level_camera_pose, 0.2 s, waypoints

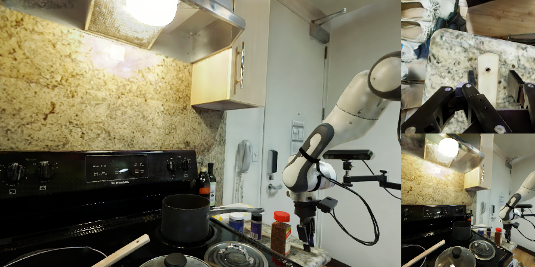R 430 398 777, 11 99 -11, -68 -1 -74, 45. Camera 418, 0 -1 100, 100 -5 0
R607599444511599489432499426045

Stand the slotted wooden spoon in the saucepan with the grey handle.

R608602445510599491433500426045
